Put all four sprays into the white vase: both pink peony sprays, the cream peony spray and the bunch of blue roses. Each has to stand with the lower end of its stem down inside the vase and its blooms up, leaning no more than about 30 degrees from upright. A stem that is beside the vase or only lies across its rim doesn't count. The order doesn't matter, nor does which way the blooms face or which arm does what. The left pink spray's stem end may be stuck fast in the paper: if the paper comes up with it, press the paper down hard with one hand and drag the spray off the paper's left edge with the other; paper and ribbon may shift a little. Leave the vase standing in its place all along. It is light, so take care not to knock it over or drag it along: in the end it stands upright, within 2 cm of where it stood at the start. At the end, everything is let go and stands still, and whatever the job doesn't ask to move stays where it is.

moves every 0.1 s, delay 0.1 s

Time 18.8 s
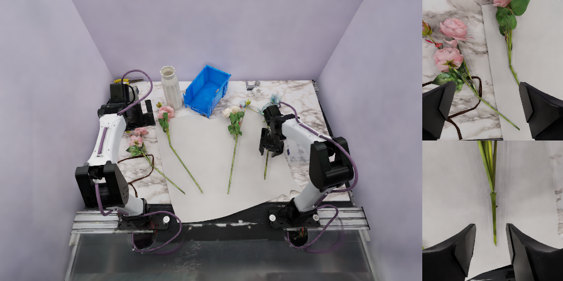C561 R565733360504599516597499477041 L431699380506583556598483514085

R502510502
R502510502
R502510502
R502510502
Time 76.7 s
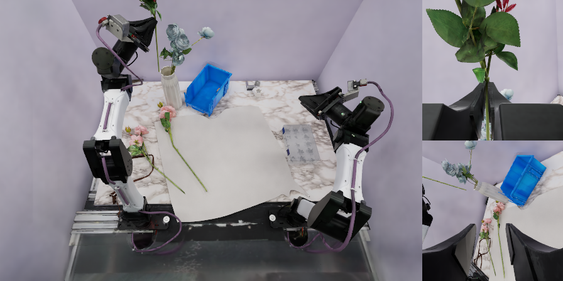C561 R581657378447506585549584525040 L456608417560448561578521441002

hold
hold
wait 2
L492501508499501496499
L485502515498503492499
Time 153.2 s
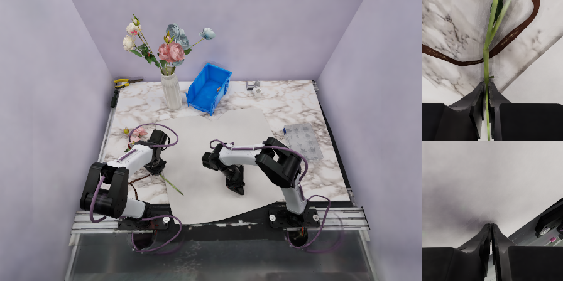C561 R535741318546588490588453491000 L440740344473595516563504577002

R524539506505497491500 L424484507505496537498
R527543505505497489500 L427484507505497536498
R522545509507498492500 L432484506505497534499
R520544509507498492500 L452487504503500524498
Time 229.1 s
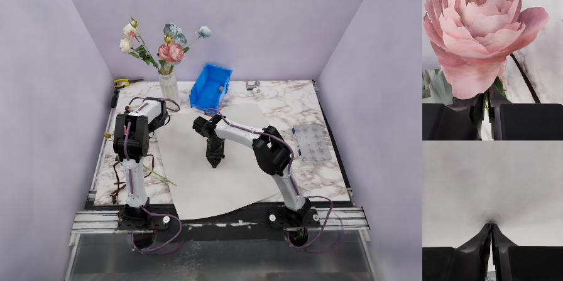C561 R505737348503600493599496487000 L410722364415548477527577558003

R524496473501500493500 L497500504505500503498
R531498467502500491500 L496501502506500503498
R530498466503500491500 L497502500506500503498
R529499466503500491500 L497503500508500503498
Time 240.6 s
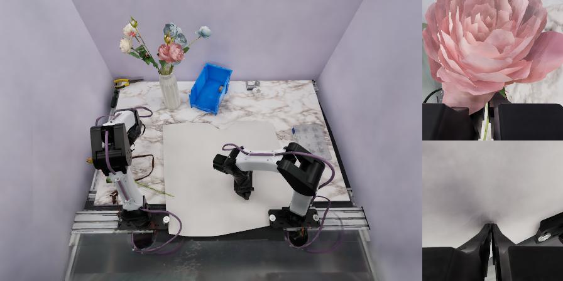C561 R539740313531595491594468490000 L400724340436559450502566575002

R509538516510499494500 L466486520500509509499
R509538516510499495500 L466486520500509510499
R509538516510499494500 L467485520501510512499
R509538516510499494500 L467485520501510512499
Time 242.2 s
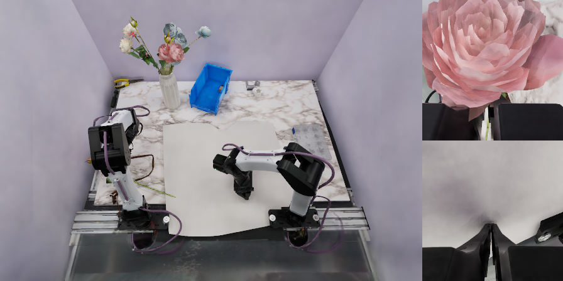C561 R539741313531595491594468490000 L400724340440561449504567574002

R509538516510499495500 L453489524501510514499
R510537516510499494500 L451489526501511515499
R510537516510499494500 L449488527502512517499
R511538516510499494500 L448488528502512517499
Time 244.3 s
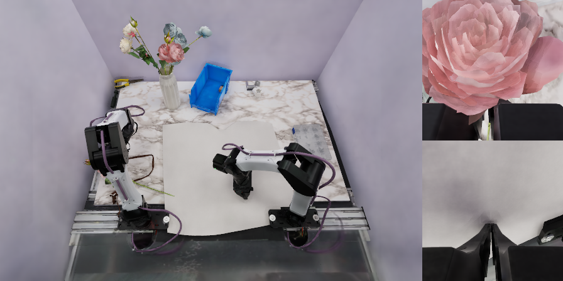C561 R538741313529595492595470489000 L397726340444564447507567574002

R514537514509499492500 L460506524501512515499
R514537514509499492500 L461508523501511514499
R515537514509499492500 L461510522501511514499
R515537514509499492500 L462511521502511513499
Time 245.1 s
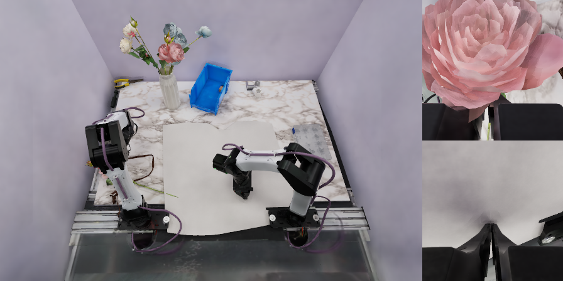C561 R538741313529595493595470489000 L396731341444564448510568573002

R515535514509499491500 L465509520502510513499
R515536513509499491500 L468504518502510513499
R515536513509499491500 L469502518502509514499
R515535514509499492500 L470501517501509514499
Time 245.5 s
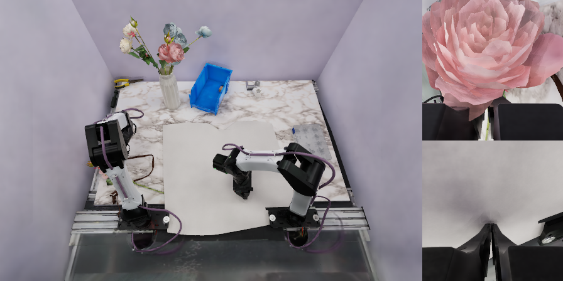C561 R538741313529595493595470489000 L395733342444565449511567573002

R515535514509499492500 L470501516501509514499
R515535513509499491500 L471500516501509514499
R515535513509499491500 L474497515502508513499
R515535513509499492500 L476496515503507512499
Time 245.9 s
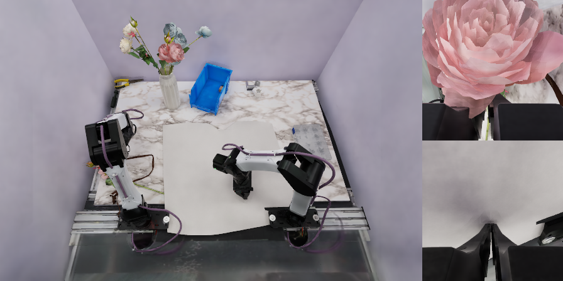C561 R538741313529595493595471489000 L393734342443564449512569572002

R515535513509499491500 L476496515503506512499
R514535513508499491500 L478497514503506512499
R514535513508499491500 L480496514503505511500
R514535513508499492500 L481496514504505511500
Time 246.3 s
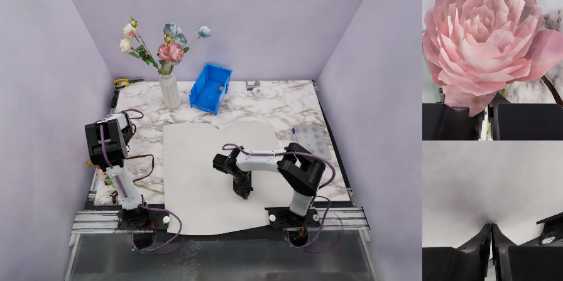C561 R538741313529595493595470489000 L392734342441563450513569571001

R514535513508499492500 L482497513504504510500
R514535513508499492500 L482496513504504510500
R514535513508499492500 L484497512503504510500
R514535513508499492500 L484496511503503509500
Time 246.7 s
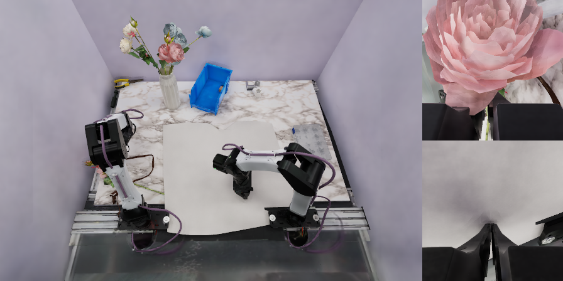C561 R538741313529595493595470489000 L391734343439562450512569571001

R514535513508499492500 L485496511503503509500
R517541513508499490500 L489498511504502507500
R516540513508499490500 L498503510505500503500
R514536514509499492500 L498502510505500503500
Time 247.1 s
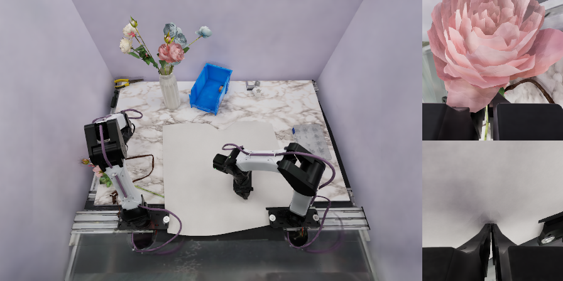C561 R538741313529595492595470489000 L388733343434558452511571570001

R514535514509499492500 L498502509505500503500
R514535514509499492500 L498501509505500503500
R514535514509499492500 L499501508504500502500
R514535514509499492500 L499500507504500502500
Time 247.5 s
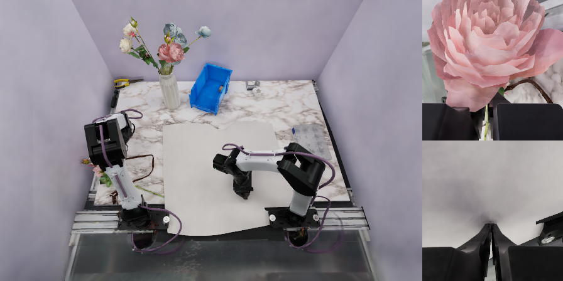C561 R538741313529595492595470489000 L388733344434558452511570570001

R514535514509499492500 L499500505503499502500
R514535514509498492500 L499500503503499501500
R514535513509498492500 L499500502
R514535513509498492500
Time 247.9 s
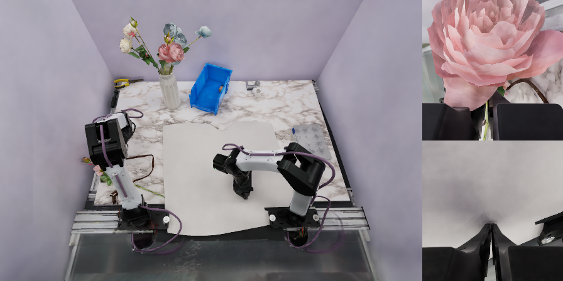C561 R538741313529595492595470489000 L388733345433558453511570571001

R514535514509499492500
R514535514509499492500
R514535513509498492500
R514535513509498492500
R514535514509499492500
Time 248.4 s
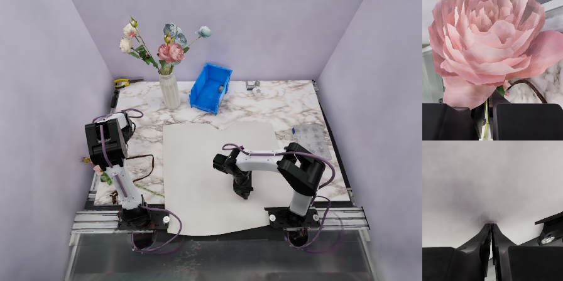C561 R538741313529595492595470489000 L387733345433558454510569571001

R514535514509499492500
R513535514509499492500
R514535513509498492500
R508524510506499495500
R502513506504500498500
R502514506503500498500 L505496510504502500500
R505517504503500496500 L509493520506506499500
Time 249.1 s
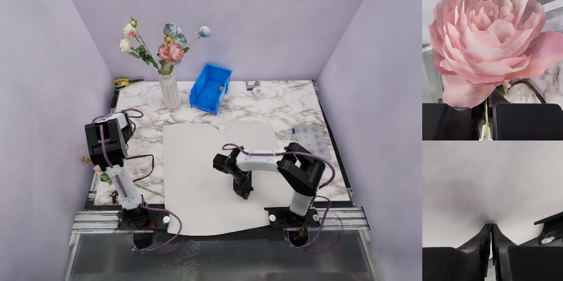C561 R538741313529595492595470489000 L387733345433558454510569572000

R504518505503500497500 L512489529509509499500
R504518505503500497500 L516486534511512498500
R504518505503500496500 L516485537513514496500
R504518504503499496500 L515486536513515494500
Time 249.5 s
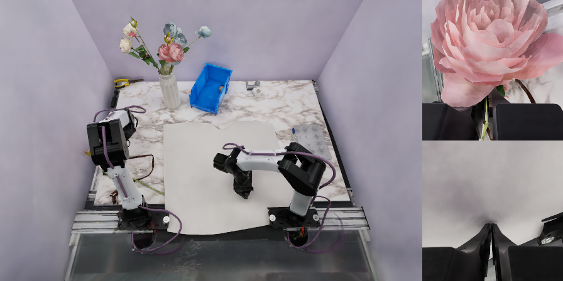C561 R538741314529596493595471488000 L390730354428560465515562577000

R504518504502499496500 L513489536514516493500
R504519503502499496500 L513492536514517491500
R504519503502500496500 L514494537514518490500
R500500500500500500500 L500500500500500500500
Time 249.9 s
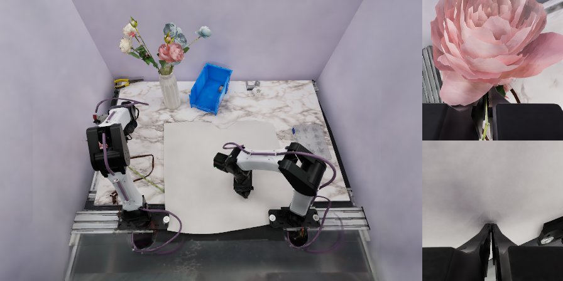C561 R539741314529595493595470488000 L390724362425564482523551583000

R500500500 L500500500500500500500
R500499501 L502506494496499499500
L505508497497501497500
L507510497497501495500
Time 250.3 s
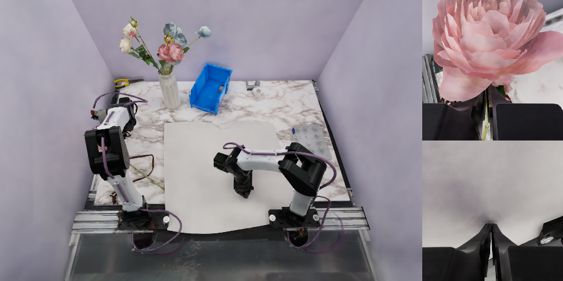C561 R539741314529595493595470488000 L388721365422561486522547585000

L508511497497501495500
L508511496497501494500
L509511496496501494500
L508510505499504493500
L508508513502507492500
L507507521504511491500
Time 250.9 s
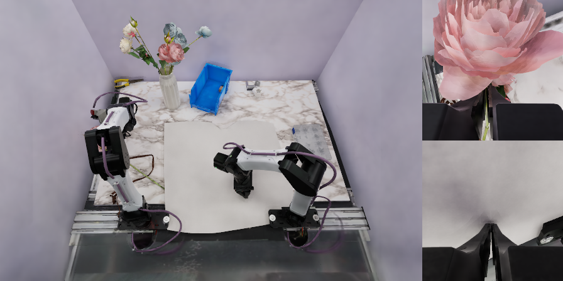C561 R539741314529595493595470488000 L388721365422561487522547586000

L507504526506513490500
R500485500 L507500529508515490500
R500471501 L507496530510516490500
R500448505502498502500 L509490530511518489500
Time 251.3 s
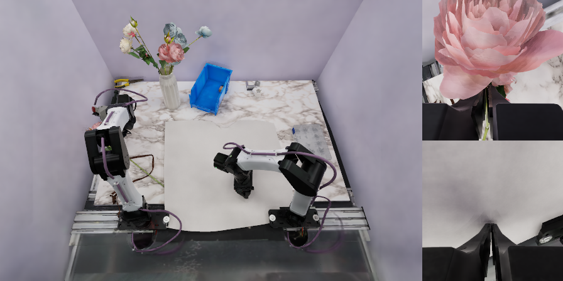C561 R540739314530595492594469489000 L388721373425566499533538587000

R498431510504497505500 L512488529512519487500
R504432519508491510500 L517487526511521486500
R512441526512485513500 L520488523510523484500
R518456532515481514500 L523488521509525484500
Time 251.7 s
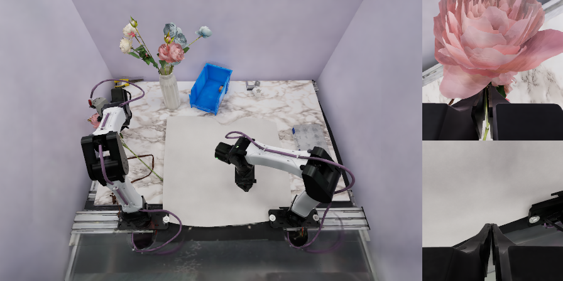C561 R538719318518598500598482492000 L390715383431569520544520587000

R516464537517478516500 L525489520509526484500
R512469541519476518500 L528485518510528485500
R507473545520475519500 L531482515511529486500
R504475546521474520500 L535471508512529490500
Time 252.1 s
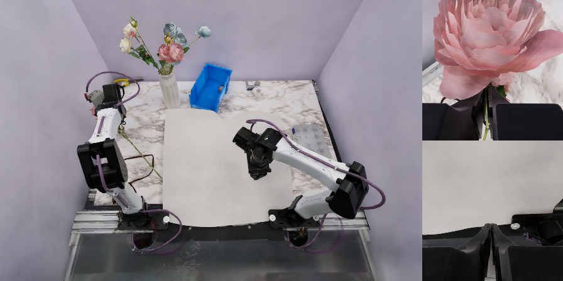C561 R545709326502599515600497505000 L393708388441572537557504582000

R501476546521472521500 L537461503514529494500
R498475545521471522500 L538453498517529498500
R495473546522471524500 L539450496519530500500
R493470547523470525500 L538452497520531502500
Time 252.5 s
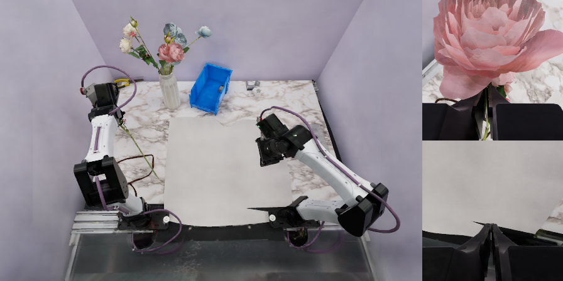C561 R551700338478592531595514527000 L400691387454563562572486568000

R492469547524469525500 L537454499521532504500
R492466548525470526500 L535458501523532505500
R492462548526470528500 L533459501524533506500
R496454550527477531500 L532457502526533507500
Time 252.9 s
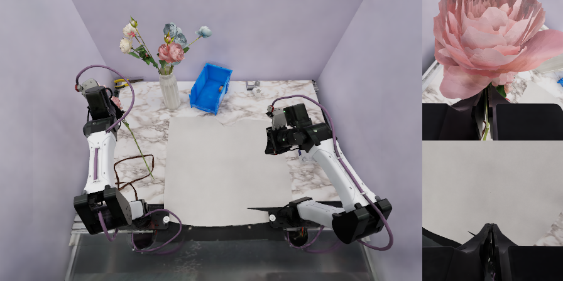C561 R555695349453580537584528546000 L406676384466545583583474549000

R501447551527483534500 L533452504528534508500
R507443548524494534500 L535449507529535509500
R511441543521502534500 L537446508530535510500
R513443537517508532500 L540443510530535511500
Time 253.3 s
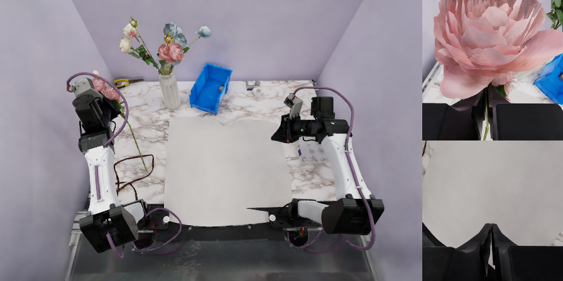C561 R562686360434558548574543551000 L410661384482519597591467523000

R516444533514512532500 L542441510531535512500
R519446531511515531500 L544438511531534512500
R521449528509516531500 L543436512532533511500
R522451526508517531500 L543436515531533511500
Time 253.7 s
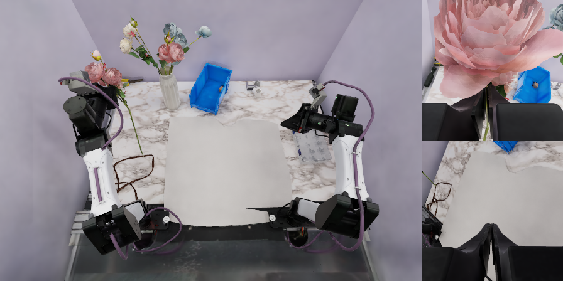C561 R569674368433536565570560539000 L417643387505489599595471492000

R524451525507517531500 L543431516532532511500
R524452524507516528500 L544420515534531512500
R523453522507515525500 L547414512536530513500
R518458518508512520500 L548420509534528513500
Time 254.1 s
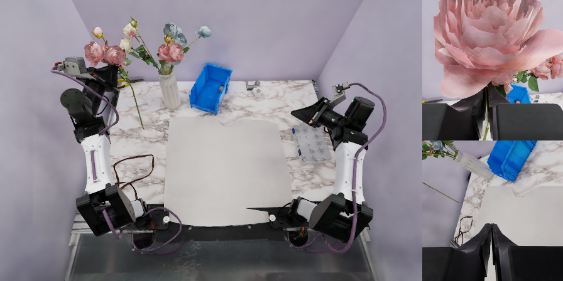C561 R576667373441521578560576526000 L422627395524466591592477468000

R514465514507510516500 L547431507531527513500
R509473510507506510500 L540449503524522512500
R506479508507503505500 L533463502519518511500
R504485505507502501500 L525483498511513509500
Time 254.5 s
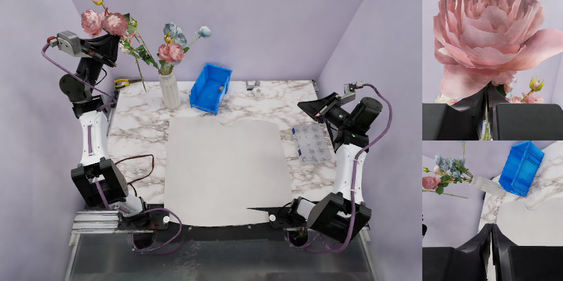C561 R580660377446511584549585520000 L431604400544442568583497444000

R503489505507501499500 L520496497506509508500
R503491504507501498500 L516506498501506507500
R503491504507501498500 L514510500499504507500
R502492504507500498500 L513511502498504507500
